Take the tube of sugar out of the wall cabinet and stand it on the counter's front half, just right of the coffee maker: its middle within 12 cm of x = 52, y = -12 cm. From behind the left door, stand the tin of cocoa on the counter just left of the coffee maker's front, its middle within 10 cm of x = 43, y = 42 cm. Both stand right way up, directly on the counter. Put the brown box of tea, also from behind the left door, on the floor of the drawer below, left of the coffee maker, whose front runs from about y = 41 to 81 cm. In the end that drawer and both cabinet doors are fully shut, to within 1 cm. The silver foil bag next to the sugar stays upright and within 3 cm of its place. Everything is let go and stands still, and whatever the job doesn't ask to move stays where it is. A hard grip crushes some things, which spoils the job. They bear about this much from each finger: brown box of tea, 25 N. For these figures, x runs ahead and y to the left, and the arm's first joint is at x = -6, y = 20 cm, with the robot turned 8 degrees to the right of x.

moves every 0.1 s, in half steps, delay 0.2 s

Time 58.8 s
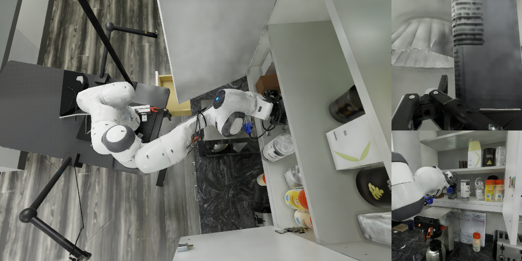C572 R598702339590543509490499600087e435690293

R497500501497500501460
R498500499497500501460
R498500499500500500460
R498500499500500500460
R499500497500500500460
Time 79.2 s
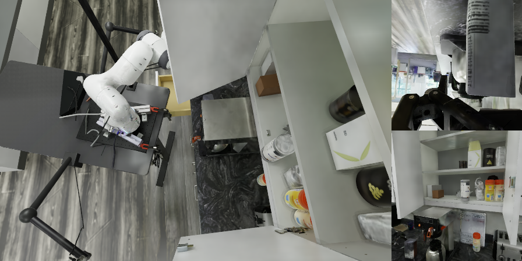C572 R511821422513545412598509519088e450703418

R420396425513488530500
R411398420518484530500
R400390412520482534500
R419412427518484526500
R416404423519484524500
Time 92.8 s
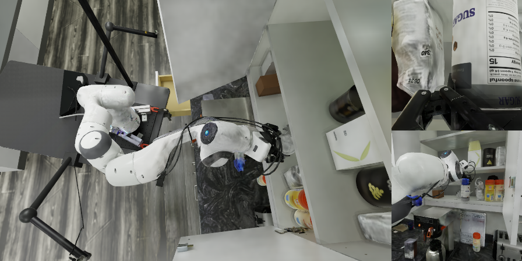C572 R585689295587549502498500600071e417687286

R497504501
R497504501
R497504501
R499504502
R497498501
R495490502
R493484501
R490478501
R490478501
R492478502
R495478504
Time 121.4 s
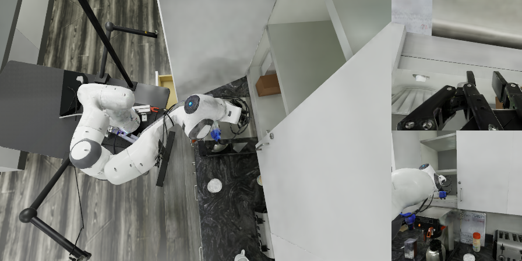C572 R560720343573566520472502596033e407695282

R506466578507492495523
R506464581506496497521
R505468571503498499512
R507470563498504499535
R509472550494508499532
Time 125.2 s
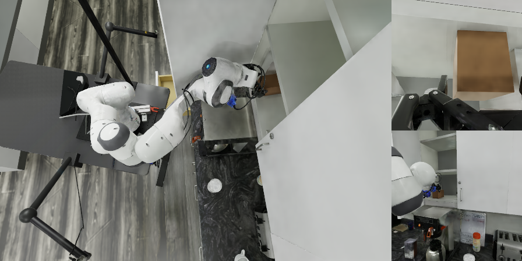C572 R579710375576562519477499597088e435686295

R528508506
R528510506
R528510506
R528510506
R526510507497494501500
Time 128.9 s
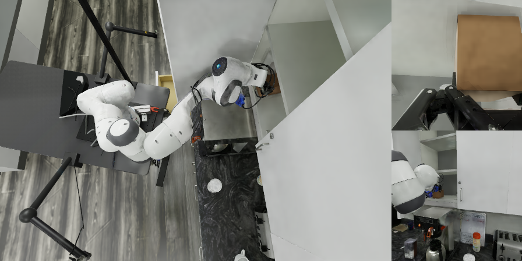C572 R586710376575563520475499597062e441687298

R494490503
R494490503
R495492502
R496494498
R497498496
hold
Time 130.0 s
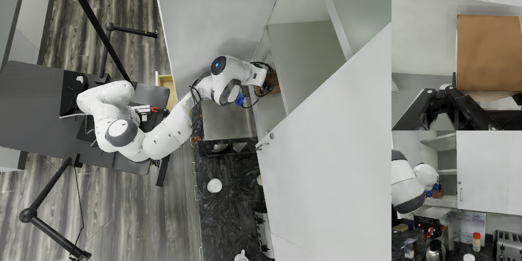C572 R585709376575563520475499597062e439686297

R477494488
R453486477
R429484464
R413486455
R416492457
R414496458
R412498461
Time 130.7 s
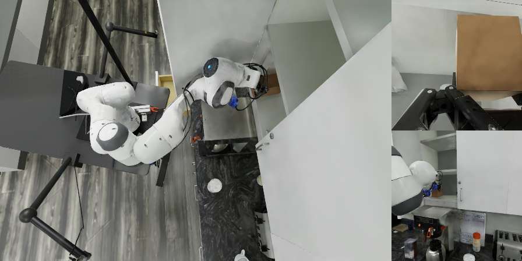C572 R575706370575563520475499597062e430685293

R418496467
R414494465
R413494464
R418492467
R415490463e407520475
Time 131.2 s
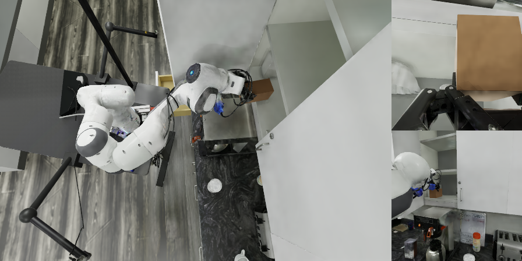C572 R560705362575564518476501597062e414684287

R414488461e403526477
R416486462504496500500
R416484457503498504500
R416482453502498505500
R417480448501498507500
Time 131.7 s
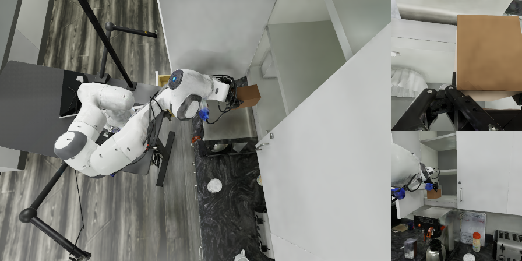C572 R545705354574566517476501597062e398684285

R437480461502496505500
R436482459502498505500
R434482458501498507500
R426482451500498509500
R439480458501498507500e438522505
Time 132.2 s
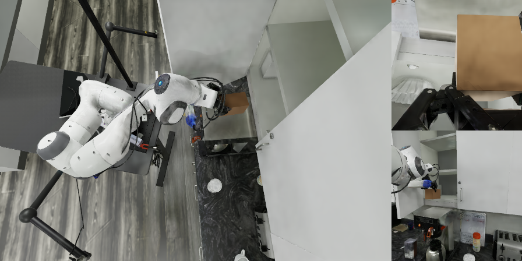C572 R532704345568571515477501597062e383686285

R433480455501500507500e433516511
R430482453500502509500
R424484448497504510500
R437482457498502508500
R434484458498504508500
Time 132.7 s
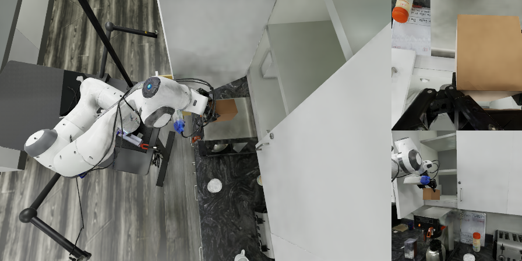C572 R519702337562578513477502597062e372687287

R430486458498504508500e435510524
R421488453497506510500e427506531
R434488458497506505500
R431490456496508507500
R427492458495510509500
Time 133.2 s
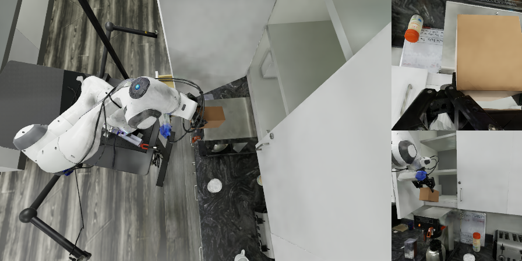C572 R505702329555583509480503598062e361687292

R418494458494512511500e433504541
R432490466496510507500e441502538
R429496468493514508500
R420502471493518510500
R413508471492520511500
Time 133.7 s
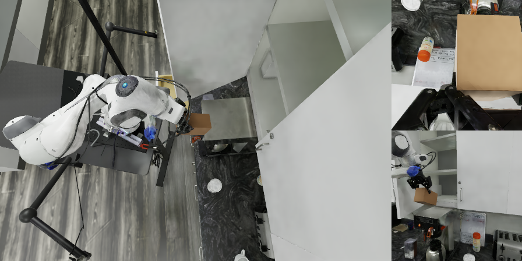C572 R492703323547588502486505599062e350686299

R430504478493518508500e443500551
R430510487493524508500e441498559
R427518497491528509500
R424522502490532510500
R428530516488538509500
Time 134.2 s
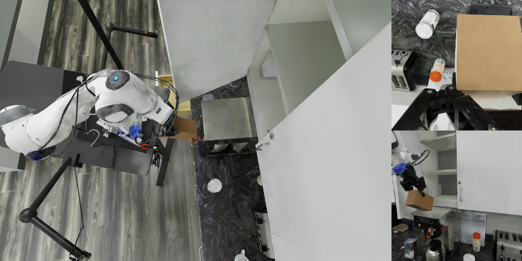C572 R477707321537593492494510599062e340685308

R433536527489542508500e455490567
R445532530488540505500e463490560
R453536536489542503500
R461540543487544502500
R468538546487542502500
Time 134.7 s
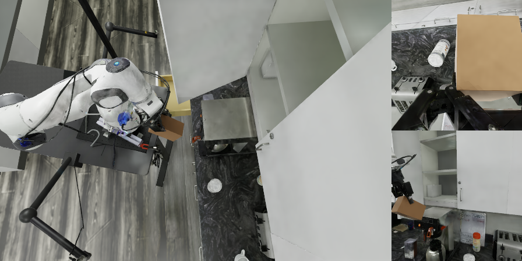C572 R464715327525594479512518598062e334682318

R474540552487542502500
R479540557487542502500
R483542561487542502500
R492526544491534500500
R497526548491530500500
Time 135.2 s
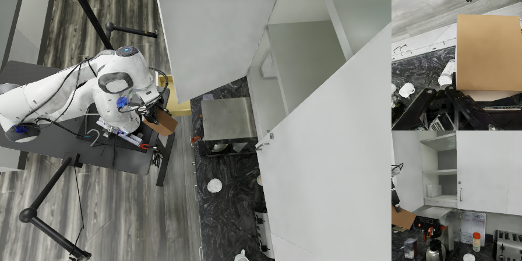C572 R456726339513594467533527590062e334675325

R501526557492528498500
R502534572493528496500
R508526561492522493500
R512530566493518492500
R514532571496516491500e559440500
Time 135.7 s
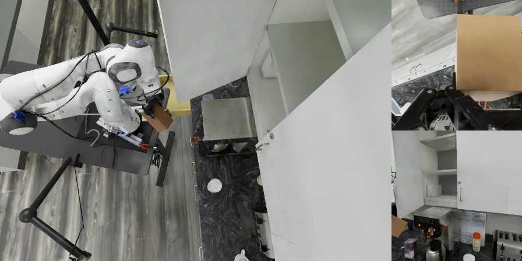C572 R451734349503592461544533583062e340665328

R513538582496516491500e568436505
R517530570496514491500
R516532575497510489500
R519536578498508487500
R519540587498506487500
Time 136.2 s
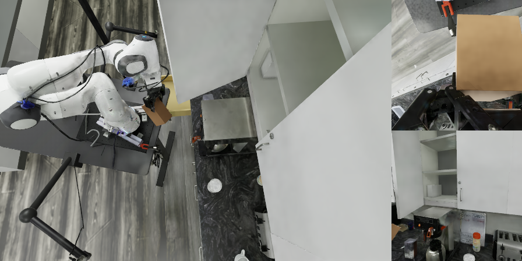C572 R450742360500591458549536579062e349655330

R518532576499504488500
R519534578499502488500
R521536584500498487500
R520540593501496485500
R520532581501498485500
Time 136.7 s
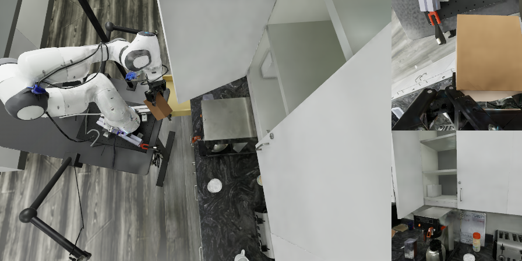C572 R449750371501590457549537579062e358648333

R521534584503494486500
R522536589504490484500
R524538599505488482500
R523530588504490484500
R523530592506486485500
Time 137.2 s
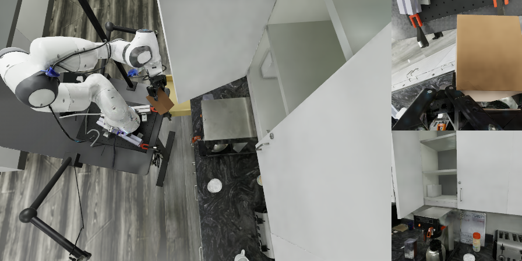C572 R449760384509590456545535582062e369640341

R527532597507482483500
R531536607509478480500
R530528591506482481500
R531530594508478481500
R533532599509474480500
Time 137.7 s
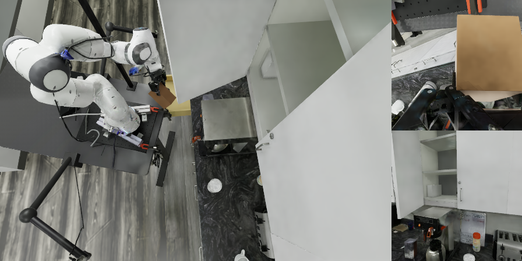C572 R450767396518590459537532587062e378636349

R535534608512470477500
R534538614514466478500
R533540616516462479500
R532536606515466481500
R532536606517466482500
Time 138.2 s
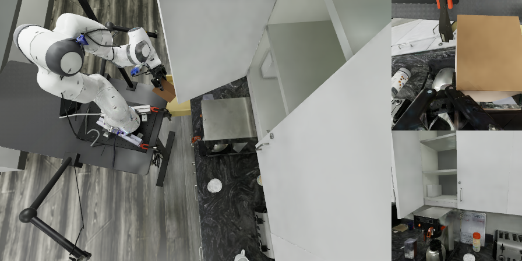C572 R453775410533588467522527594062e387634360

R531538610518466483500
R530534605519468485500
R526540607521470486500
R525546609522470489500
R522550614524468490500
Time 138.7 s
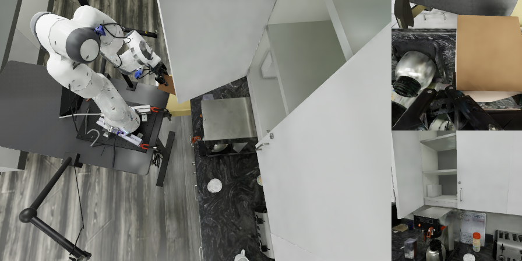C572 R457783423547586480503521598062e399635372

R519558617524470493500
R517562616524474493500
R515564615523476494500
R513550598521482495500
R515552594519484494500
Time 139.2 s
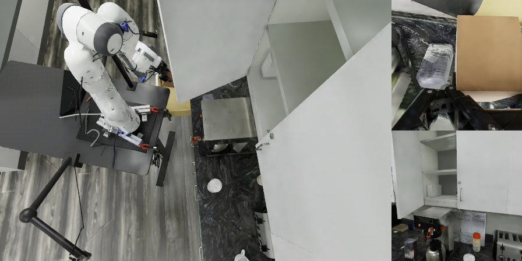C572 R459794437554584498485512598062e414639383

R517552595517486493500
R517558600518486492500
R513548589517490493500
R511554585516494495500
R511560585516496495500
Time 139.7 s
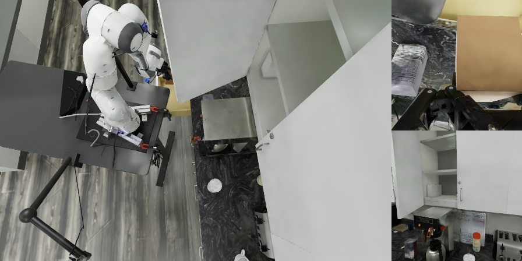C572 R460805449555583508476507597062e427648394

R512566588517498493500
R510556578516498495500
R508562575514502496500e556574544
R508566573513506498500e557580542
R508574577514510499500
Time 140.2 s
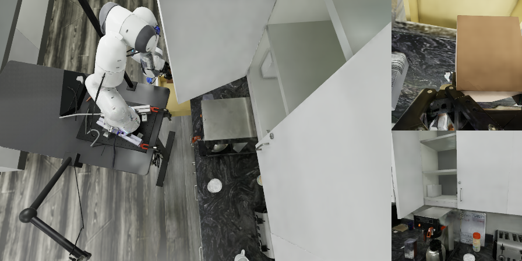C572 R460818458557582511476504597062e437661404

R509562568514510499500
R509568564513516500500
R506572560512520499500e546592532
R505572562512522499500e543596530
R502566556509522500500
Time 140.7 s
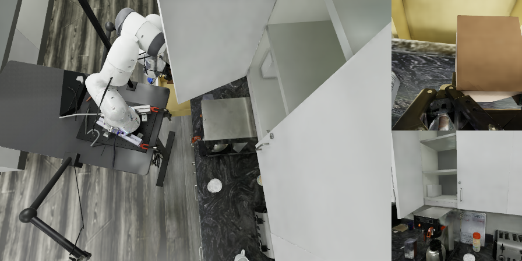C572 R459831464557582508483502599062e444674410

R502560547508524502500
R506548540508524502500
R510536537507522499500e524558506
R511524535507518499500e522548501
R510518533507516499500
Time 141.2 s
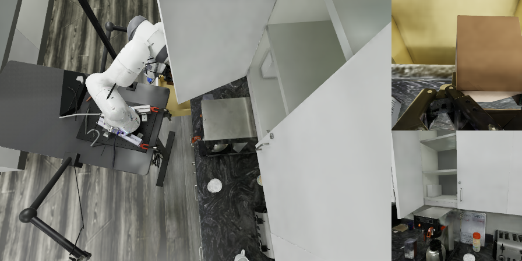C572 R457844467556583501495502600062e450687414

R512514529507514499500
R513510527507514499500
R513506527508512498500e514528494
R513504527506512497500e515528492
R513502527508512498500
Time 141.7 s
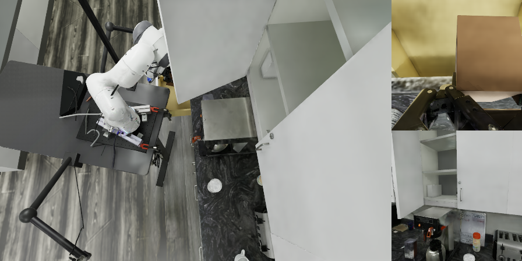C572 R456849469554584497502502600062e453695414

R515498526508508498500
R516494525506506497500
R519488524506504497500
R517486523507502495500
R517484523507502495500
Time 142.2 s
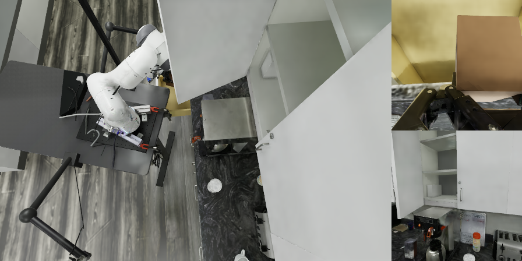C572 R455851469553584495506502600062e455698414

R517484523507502495500
R516484520506502497500
R512488516
R508490507
R504492502
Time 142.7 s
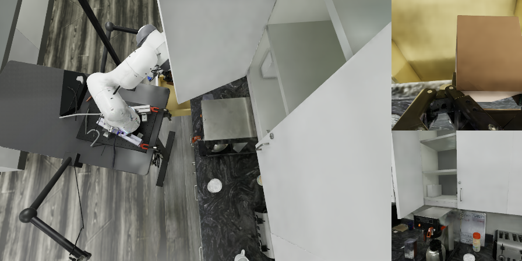C572 R457850472554584496508499600062e455699414

R502494501
R502494501
R501494498
R499496497
R497496496
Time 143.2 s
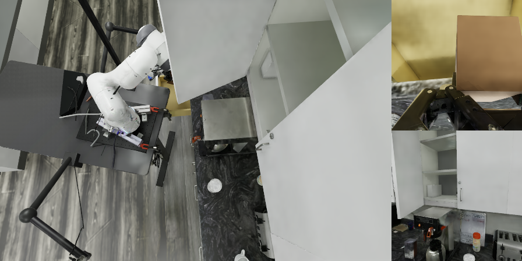C572 R458849472555584497508498600062e455698414

R497498496
hold
hold
hold
hold
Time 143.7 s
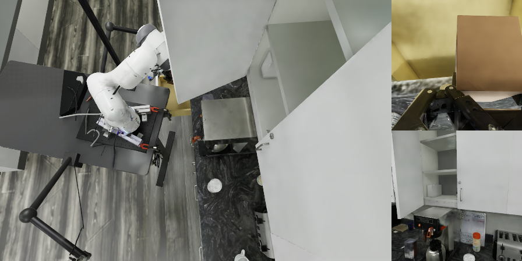C572 R457849472555584497507499600062e455698414

hold
R497532501499510502500
R494562503499520502500
R491582504498526504500
R489606503495526504500e501614519
R488620505494524503500e497628519
R489610503494520503500
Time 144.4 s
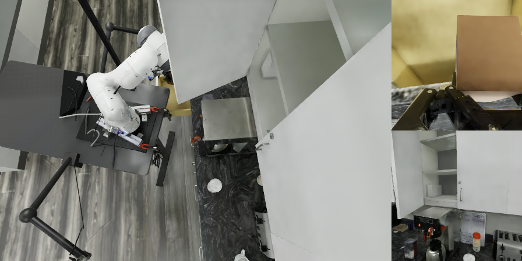C572 R457854472554584495515497599062e455703415

R489610503495516504500
R493602505496510503500
R495590504497508501500
R489580508
R484568509
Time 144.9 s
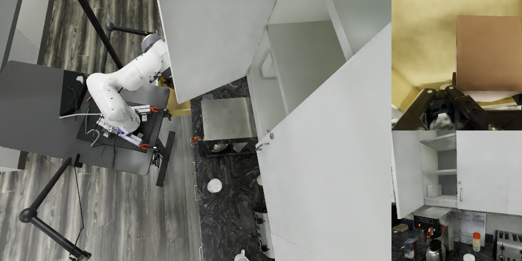C572 R456870472552585489523499597062e454718417

R478560511
R484548509
R486542506
R488538505
R487536502
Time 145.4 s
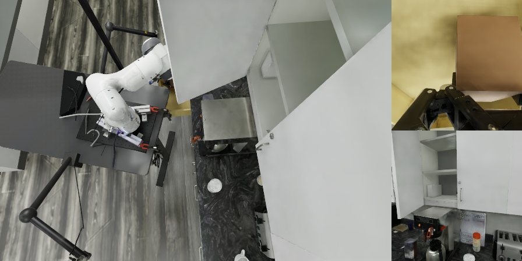C572 R453876473551585489523499597062e452725418

R488538501
R487538500
R487538500
R492534498
R495530497
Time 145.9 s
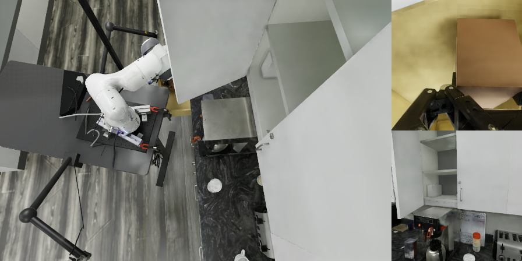C572 R451878474551585489523499597062e450727419

R498526495
R500524496
R500522496
R499516497
R501510498
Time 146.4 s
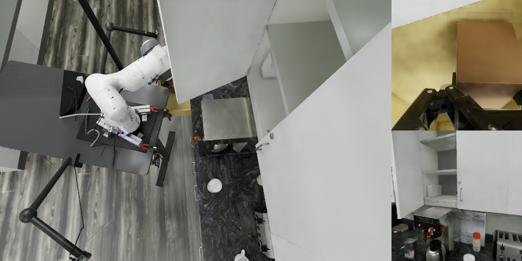C572 R450881474551585488524499597062e449729420

hold
hold
R502494501
R500494500
R498494499
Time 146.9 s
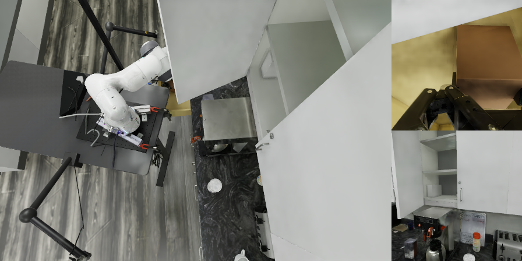C572 R450883474552585488525499597062e448731420

R498494499
R498494499
R498494499
R498494499
R498494499
R498494499500498500519
R498494499500498500519
R500496500500498500517
R500498500500498500508
hold
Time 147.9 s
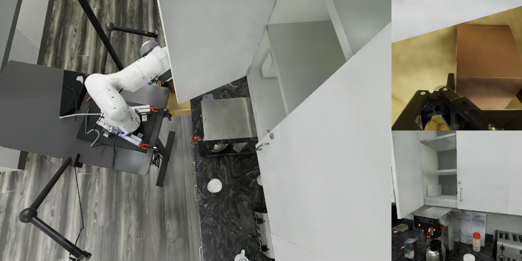C572 R450882474552585488524499597081e449731420

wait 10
R492466502
R486432504
R477398506
R470372502498502504500
R441374484493502517500
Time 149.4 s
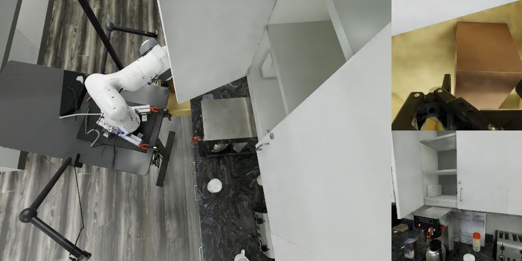C572 R449878475552585490521499598081e450726420

R416386466488498530500
R402414454485494540494
R399438452485492544494
R413462460488494539495
R411482470489494542486e534500462
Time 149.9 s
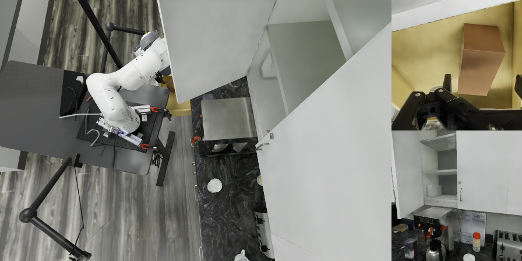C572 R434860472537592486517508598074e455713416

R405496478490492544486e529516468
R416502487490494540488
R418526497493492539469
R418548504493492539472
R418562508493490539474
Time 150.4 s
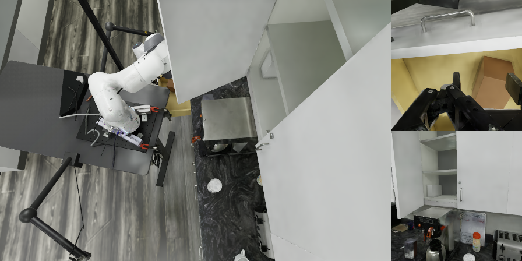C572 R422859467521596482509517598058e458713412

R436554513495496531484e491558509
R451558519496498525460e482552517
R468556521499498518468
R477554526500496513470
R478550524501498512479
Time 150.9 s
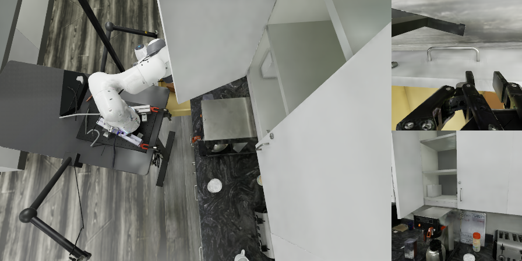C572 R413867466507598479499521598020e458721412

R479546523499500511489e470528530
R480540521499500511500e469520531
R485534519500500509500
R486530522501500507500
R485528519501500507500
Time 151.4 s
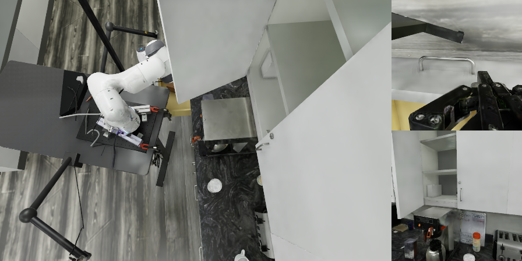C572 R410874468503598479495521598000e455725415

R484528517501502507500e473512524
R485526515501502507500e472508526
R488520514500502504500
R492512514
R494506515
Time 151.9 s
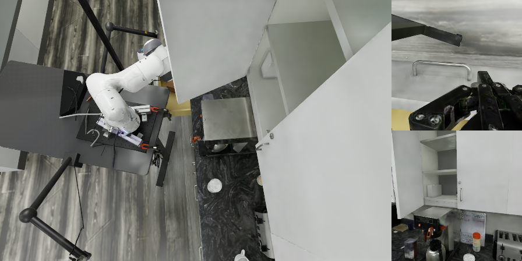C572 R409877468502598479493521598000e452726418

R497504514
R498504512
R497504510
R497502505
R496502503
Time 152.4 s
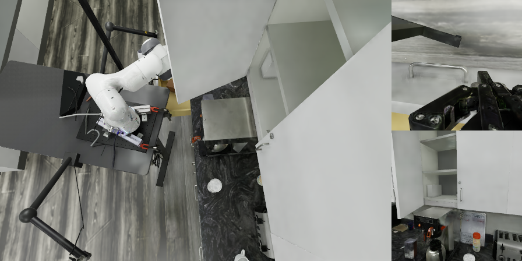C572 R409878470501598479494521598000e451726419

hold
hold
hold
R527500501
R553500503
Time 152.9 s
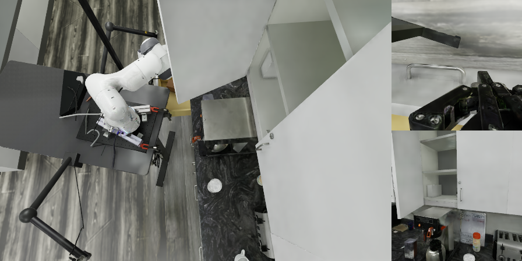C572 R409878470501598479494521598000e450726419

R581498505502498492500
R596496507505498487500e504472500
R602494505506496481500e498464508
R593494505504496480500
R606492505503494474500
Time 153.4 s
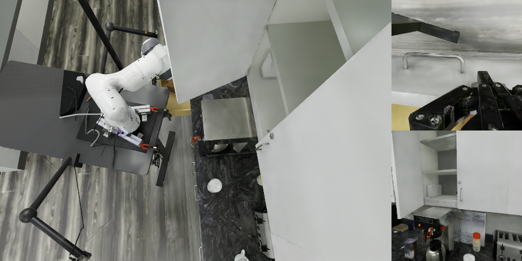C572 R419879472504598481494519598000e451725419

R613490506504494471500
R621492508505494469500
R599492506505496473500
R604490509506498472500
R609490509507498470500e490478510
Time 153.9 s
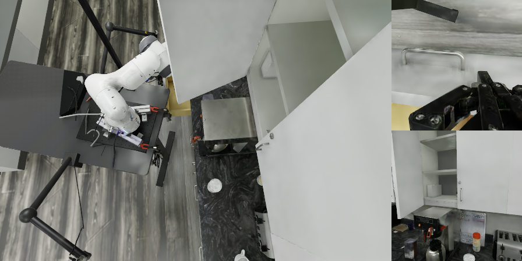C572 R432879472514597483492518598000e450722421

R616490508508496468500e486480513
R595490508508498473500
R602490509507498470500
R606490510507498470500
R615492510508496468500
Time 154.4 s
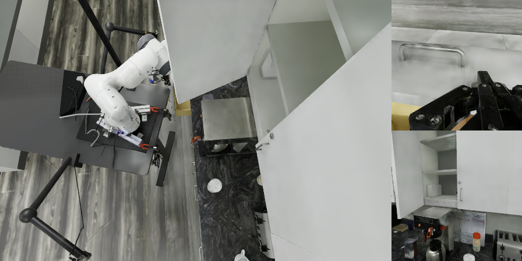C572 R448879474528595486492516598000e449720422

R594492507507498474500
R601492507508498473500
R606492510509498471500
R609492509510498469500
R594494507508498473500
